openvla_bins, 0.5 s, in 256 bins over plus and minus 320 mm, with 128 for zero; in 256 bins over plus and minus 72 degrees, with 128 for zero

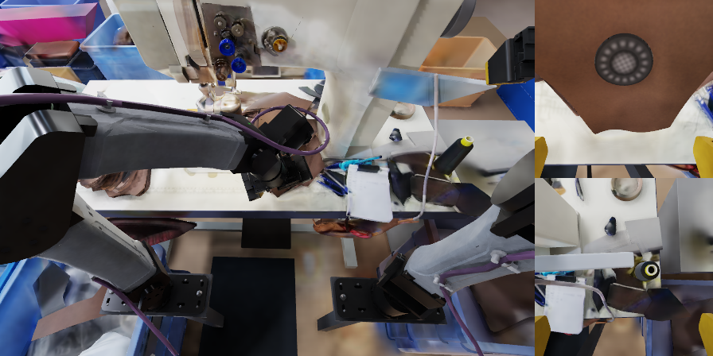R 405 -157 390, 2 7 100, 100 2 -2, 93. L 31 10 590, 24 23 94, 93 -35 -15, 91. Camera 553, -1 -56 -83

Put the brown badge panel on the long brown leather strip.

128 128 128 128 128 128 255 130 127 134 128 130 128 251
